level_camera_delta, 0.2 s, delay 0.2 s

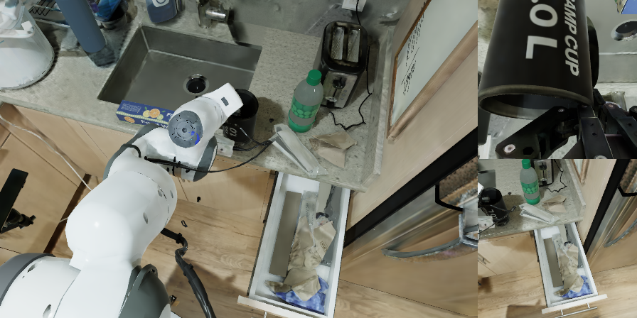R -43 770 567, 18 69 70, -97 -1 26, 9. Camera 942, 0 90 44, 100 0 0

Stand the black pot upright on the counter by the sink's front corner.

R499505486500498498491
